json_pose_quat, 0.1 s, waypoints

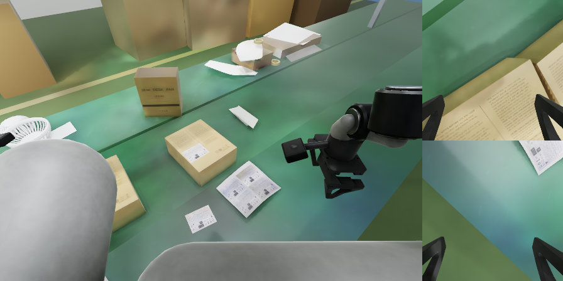R 339 -196 233, -4 -2 -100, 100 -4 -4, 89. L 408 611 130, 29 -23 -93, 0 -97 24, 90. Base. Camera 63 59 640, 70 1 -71, 0 -100 -1
{"right": {"position": [0.339, -0.196, 0.233], "rotation": [0.005, -0.722, -0.691, 0.022], "gripper": 0.089}, "left": {"position": [0.408, 0.611, 0.130], "rotation": [0.120, 0.982, 0.017, 0.147], "gripper": 0.090}, "base": [0.000, 0.000, 0.000]}

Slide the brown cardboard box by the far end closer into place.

{"right": {"position": [0.338, -0.196, 0.235], "rotation": [0.003, -0.722, -0.691, 0.022]}, "left": {"position": [0.405, 0.612, 0.118], "rotation": [0.125, 0.982, 0.015, 0.144], "gripper": 0.089}}
